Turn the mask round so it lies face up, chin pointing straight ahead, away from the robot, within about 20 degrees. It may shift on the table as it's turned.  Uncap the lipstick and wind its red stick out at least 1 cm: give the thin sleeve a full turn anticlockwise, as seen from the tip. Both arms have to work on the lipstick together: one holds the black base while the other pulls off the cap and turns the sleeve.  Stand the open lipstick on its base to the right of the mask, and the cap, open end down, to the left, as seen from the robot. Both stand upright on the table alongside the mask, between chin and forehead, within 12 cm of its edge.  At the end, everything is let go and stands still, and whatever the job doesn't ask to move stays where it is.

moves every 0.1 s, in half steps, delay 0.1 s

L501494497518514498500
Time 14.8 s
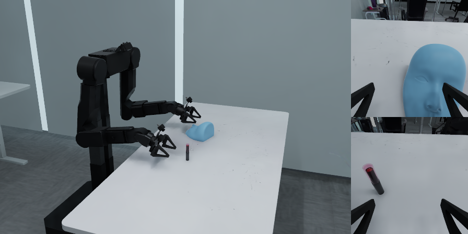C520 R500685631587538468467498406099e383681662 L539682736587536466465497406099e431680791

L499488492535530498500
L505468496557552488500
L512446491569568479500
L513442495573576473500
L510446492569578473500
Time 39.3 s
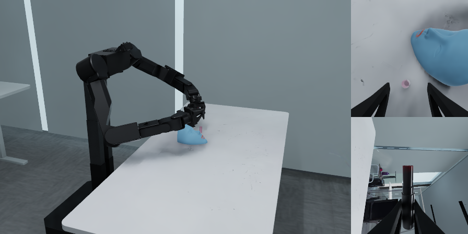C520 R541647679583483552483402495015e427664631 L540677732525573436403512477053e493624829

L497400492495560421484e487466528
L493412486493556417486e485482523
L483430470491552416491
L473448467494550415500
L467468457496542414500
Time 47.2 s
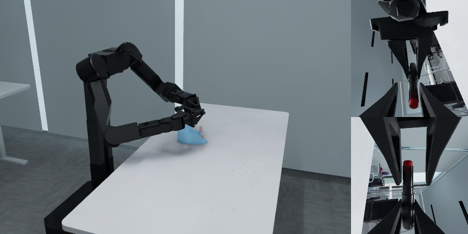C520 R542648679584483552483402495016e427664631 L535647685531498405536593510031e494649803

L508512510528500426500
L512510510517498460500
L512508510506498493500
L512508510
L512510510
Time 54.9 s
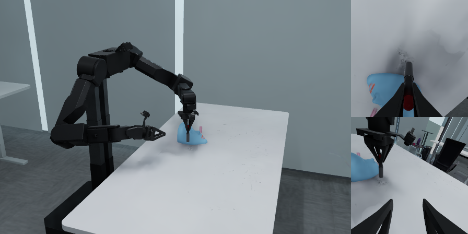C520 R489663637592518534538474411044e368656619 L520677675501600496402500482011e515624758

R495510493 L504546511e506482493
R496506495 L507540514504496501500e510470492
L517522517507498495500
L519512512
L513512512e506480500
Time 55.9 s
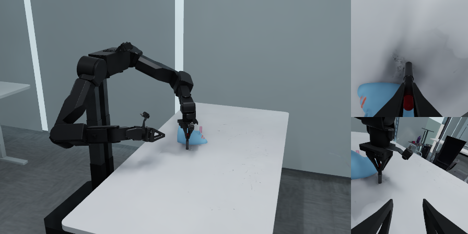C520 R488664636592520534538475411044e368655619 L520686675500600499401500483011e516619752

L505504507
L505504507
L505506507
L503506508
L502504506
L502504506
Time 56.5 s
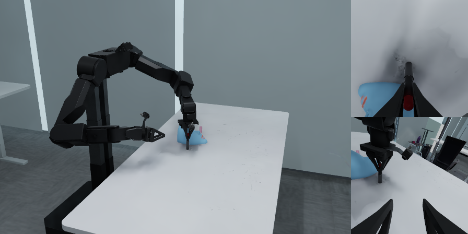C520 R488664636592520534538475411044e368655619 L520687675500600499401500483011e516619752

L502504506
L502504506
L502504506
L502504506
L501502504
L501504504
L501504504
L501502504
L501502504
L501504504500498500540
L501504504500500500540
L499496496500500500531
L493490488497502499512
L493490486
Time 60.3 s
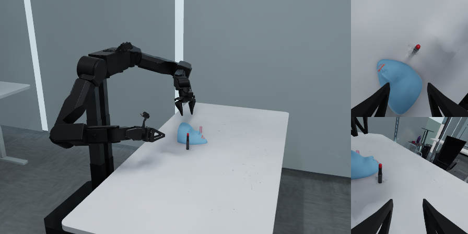C520 R488664636592520534538475411044e368655619 L520660694515591460406500466054e518610790

hold
hold
hold
hold
hold
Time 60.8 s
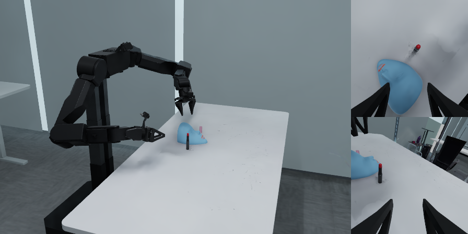C520 R488664636592520534538475411044e368655619 L520660694515591460406500465054e518610790

hold
hold
hold
hold
hold
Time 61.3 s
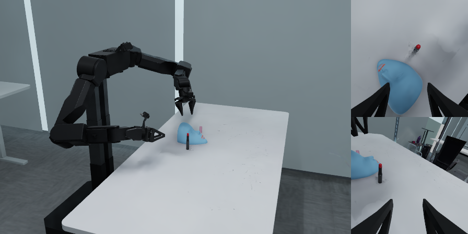C520 R488664636592520534538475411044e368655619 L520660694515591460406500465054e518610790

done
